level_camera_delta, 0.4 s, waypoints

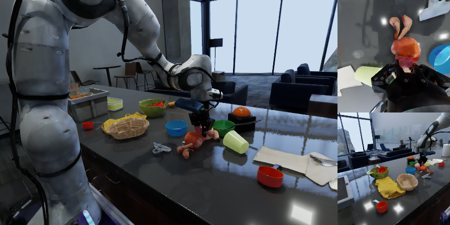R 121 381 729, 0 100 1, -60 -1 80, 30. Camera 436, -3 34 94, 100 7 0

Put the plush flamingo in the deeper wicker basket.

R465432503500500500470
